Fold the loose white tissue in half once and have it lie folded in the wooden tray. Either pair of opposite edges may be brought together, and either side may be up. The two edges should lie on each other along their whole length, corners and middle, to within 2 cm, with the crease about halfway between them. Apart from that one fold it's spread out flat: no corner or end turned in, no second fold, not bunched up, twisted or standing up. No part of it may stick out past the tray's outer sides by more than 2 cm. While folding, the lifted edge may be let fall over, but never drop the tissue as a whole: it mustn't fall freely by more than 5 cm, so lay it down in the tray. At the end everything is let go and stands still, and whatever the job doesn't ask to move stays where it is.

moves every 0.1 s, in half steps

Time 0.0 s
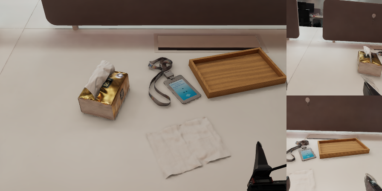C546 R561611326498502600600499502088 L414606315509496599599496490088

R476514504486494497491
R451528510472488496491
R441530512466488493486
R443528512468490494490
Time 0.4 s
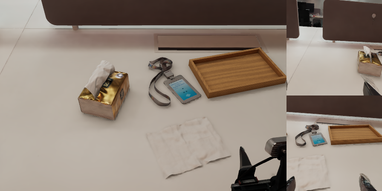C546 R552617328490521597599497511073 L414606315509496599599496490088

R443528512468490494486
R443528514466490493490
R443528514466490495486
R443530512466490495490
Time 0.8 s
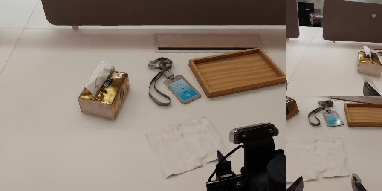C546 R540624330483544588598496521055 L414606315509496599599496490088

R445528510470490496486
R453522509474492496490
R461516507480494499495
R476508504488496499500
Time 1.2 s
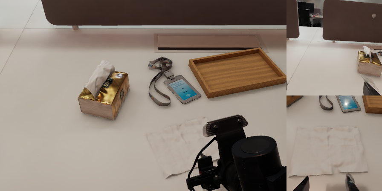C546 R532629332480558579596497526043 L414606315509496599599496490088

R480508503490496499491
R480506503490496499491
R478506502490494501495
R482506503490496501500
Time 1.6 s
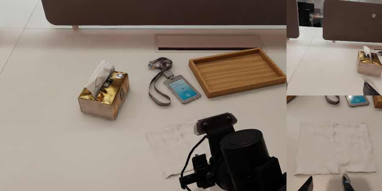C546 R528631333479564574596498530035 L414606315509496599599496490088

R482504503492496499500
R484504503492496499500
R484504501492496499500
R486504501492498499500
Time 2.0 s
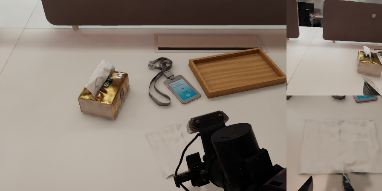C546 R526633333478568570595498532035 L414606315509496599599496490088

R490500501
R494498500
R496496500
R498496500
R498496500
R498496500
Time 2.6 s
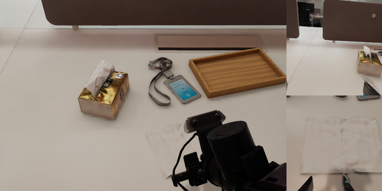C546 R525633333478569569595499532035 L414606315509496599599496490088

hold
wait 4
R479512518
R457522535
R444524546504500502500
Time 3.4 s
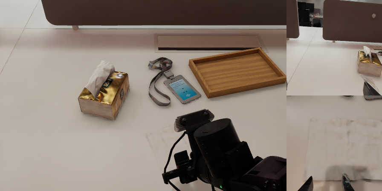C546 R520636336477571567594499533035 L414606315509496599599496490088

R465510534506500502500
R467514534
R459524539
R453530541
